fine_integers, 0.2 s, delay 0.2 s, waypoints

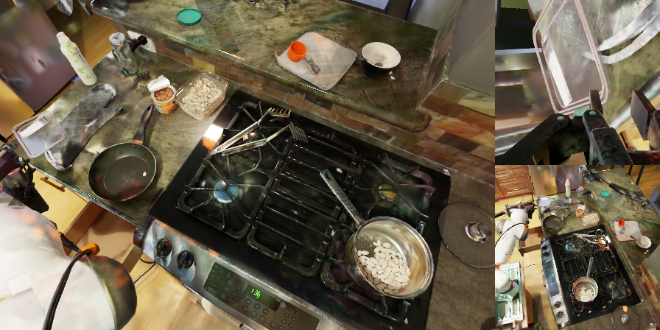R 326 790 250, 68 57 -47, -32 -34 -88, 29. Camera 319 41 987, 42 21 -88, 49 -87 3
32559,78960,25019,-19335,8333,-5720,2916

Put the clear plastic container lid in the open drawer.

34123,79851,23819,-19706,8319,-6044,2874
